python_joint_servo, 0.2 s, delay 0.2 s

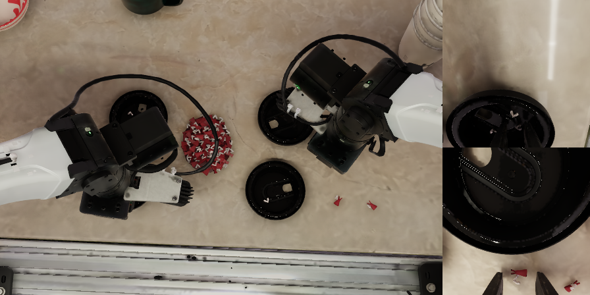R joints 46 102 61 -47 0 -6, 212 -181 19, 1 1 -100, 79 -61 0, 32. L joints -60 100 59 -48 0 39, 147 142 22, 1 -2 -100, -99 16 -1, 18. Camera 1 6 860, 24 -2 -97, -1 -100 1
right.servo_j([0.799, 1.778, 1.060, -0.827, 0.003, -0.110])
right.gripper.move(0.032)
left.servo_j([-1.050, 1.745, 1.030, -0.830, -0.004, 0.682])
left.gripper.move(0.018)

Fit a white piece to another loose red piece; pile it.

right.servo_j([0.799, 1.788, 1.062, -0.829, 0.002, -0.104])
left.servo_j([-1.050, 1.745, 1.023, -0.830, -0.004, 0.683])
